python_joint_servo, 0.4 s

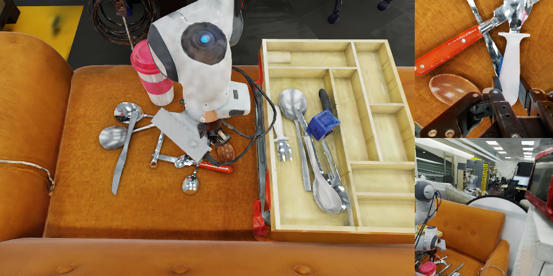R joints -2 82 1 -100 -26 180 -104, 462 32 12, -5 1 -100, -80 -60 3, 24. Camera 776 -18 634, -45 7 -89, 17 99 0
arm.servo_j([-0.041, 1.431, 0.019, -1.748, -0.459, 3.134, -1.816])
arm.gripper.move(0.024)

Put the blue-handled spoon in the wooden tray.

arm.servo_j([0.010, 1.193, 0.021, -1.999, -0.428, 3.140, -1.700])
arm.gripper.move(0.000)
